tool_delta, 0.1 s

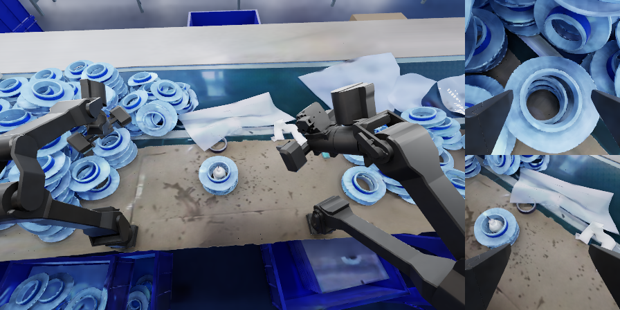R 158 428 296, -46 72 52, 75 0 66, 85. L -454 553 404, -45 83 33, 63 3 78, 85. Camera 668, 0 87 50, 100 0 0

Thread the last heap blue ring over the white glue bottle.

R500500500500500500499 L494500512501500501501
